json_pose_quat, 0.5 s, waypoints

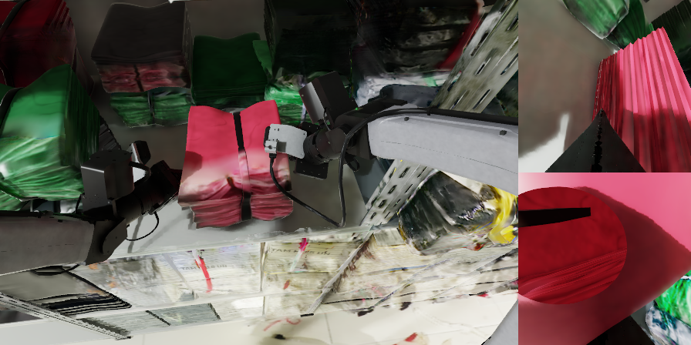R 431 -118 74, 45 25 -86, 88 -26 39, 0. L 426 129 59, 72 -49 -50, 5 -68 73, 0. Camera 53 7 574, 57 -7 -82, -11 -99 1
{"right": {"position": [0.431, -0.118, 0.074], "rotation": [0.049, 0.749, 0.606, 0.264], "gripper": 0.000}, "left": {"position": [0.426, 0.129, 0.059], "rotation": [0.361, 0.847, 0.176, 0.349], "gripper": 0.000}}

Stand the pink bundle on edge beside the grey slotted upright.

{"right": {"position": [0.425, -0.113, 0.085], "rotation": [0.039, 0.743, 0.606, 0.281]}, "left": {"position": [0.421, 0.129, 0.061], "rotation": [0.359, 0.847, 0.166, 0.354]}}
